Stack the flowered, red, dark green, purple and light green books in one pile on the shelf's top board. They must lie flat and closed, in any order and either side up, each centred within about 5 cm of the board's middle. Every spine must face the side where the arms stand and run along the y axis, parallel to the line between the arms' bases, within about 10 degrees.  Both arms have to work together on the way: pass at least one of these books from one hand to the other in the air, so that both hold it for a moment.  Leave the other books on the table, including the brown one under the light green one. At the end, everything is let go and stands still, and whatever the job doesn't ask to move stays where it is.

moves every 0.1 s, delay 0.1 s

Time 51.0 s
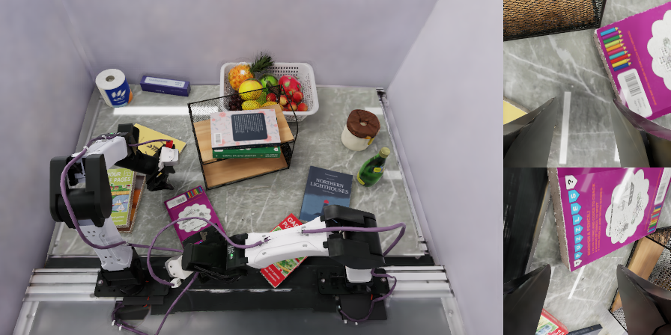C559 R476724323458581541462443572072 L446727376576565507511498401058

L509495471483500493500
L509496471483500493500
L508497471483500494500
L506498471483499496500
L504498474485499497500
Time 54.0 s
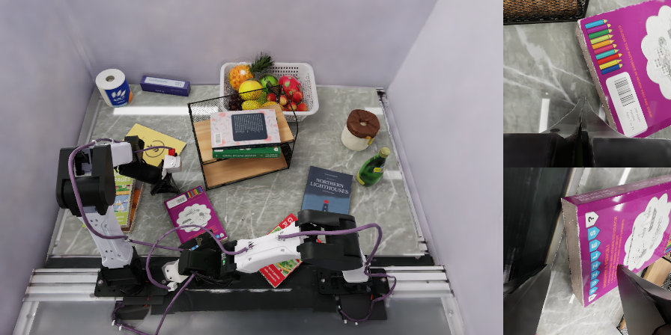C559 R471736323456580541463442572072 L448738370580560500512483402000

R502510501 L515502479
R501510502 L515501477
R501507503502501499500 L513501479
R500502503504501501500 L511501481
R499493503508502504500 L508501485
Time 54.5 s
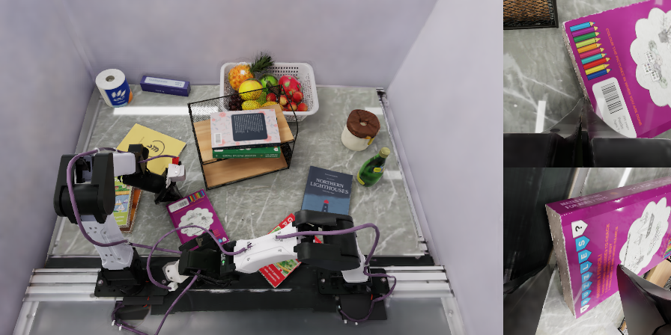C559 R472738324457580541462442572072 L452738364581559500513483402000

R498486504513502507500 L506501488500502502500
R499478504519503510500 L505501490
R500471503523503513500 L504501491
R500467503525503514500 L505501491
R499463503525503515500 L505501490
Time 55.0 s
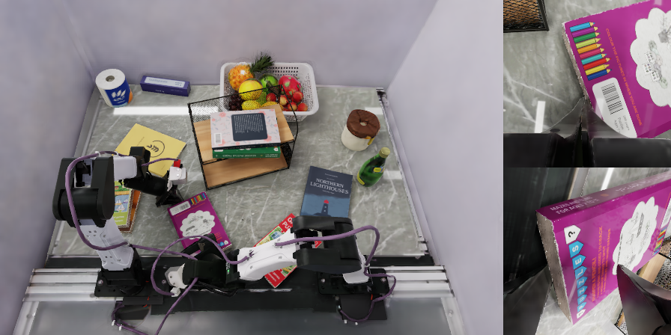C559 R473738323452572551466432565072 L454738362581559500513483402000

R497462503525503516500 L506501489501501502500
R497461502525503517500 L506501487
R497463502524504517500 L508501484
R496467502522504518500 L511501480
R496473503518504515500 L513501474
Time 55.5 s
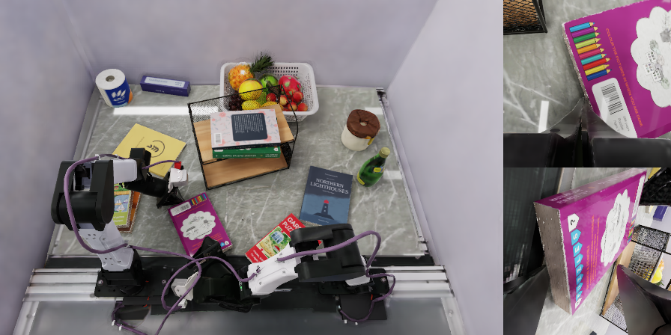C559 R474734321445555563471417548072 L454738361580559502513485402000

R496481504514504512500 L515501469496501501500
R498484505510504508500 L515502468495501500500
R498486504507504507500 L513501471496501500500
R499486502505504506500 L510501476497502500500
R499488501504503505500 L507501478496502500500
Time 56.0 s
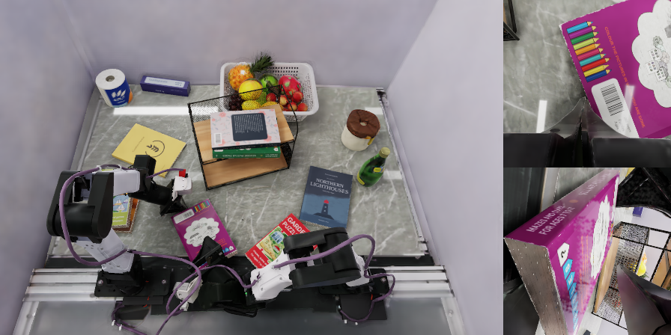C559 R474732322441543569477410536073 L458739354580560501513485402000

R500489501504503504500 L502496486495503500500
R499490500503503504500 L497492492494503500500
R499490500503503504500 L496485496494502500500
R499491500503503504500 L495482499495502500500
R499492500503502503500 L496482501497501500500
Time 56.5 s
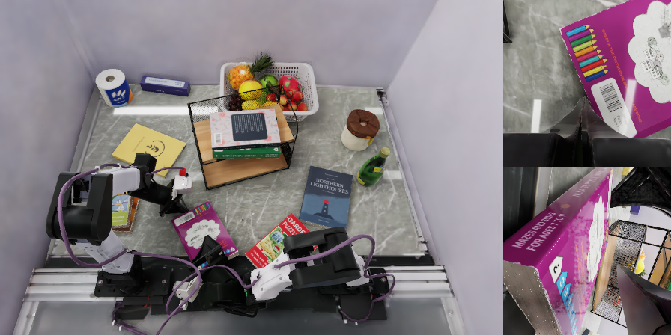C559 R474731322442541570479409535073 L458736353580561498512481402000

R498494499502501502500 L497484500
R498496498 L498488499
R498498498 L499490499
R498499498 L499490501503501500500
R498500498 L500489504504501500500
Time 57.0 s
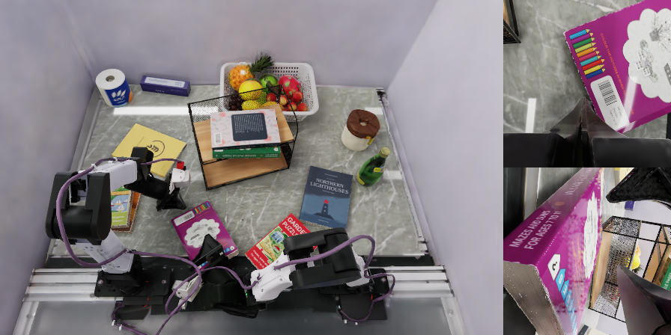C559 R474729322442538572481407533073 L456732354579561496512477403000

R498500499 L500489505505501500500
R498500499 L500487507506501500500
R498500499 L500488507506501499500
R498500499 L500490504506501500500
R498500499 L500492503505501500500
